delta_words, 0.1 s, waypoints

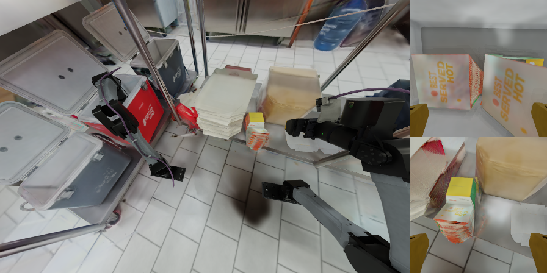R 343 400 254, 1 65 76, 100 0 -2, 92. L -536 537 489, -22 97 1, 20 3 98, 92. Camera 716, -8 88 47, 100 10 0

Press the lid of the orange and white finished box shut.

R right 1 down 1 tipaway 1 open 1 L right 23 down 33 away 9 cw 2 tipright 10 open 1
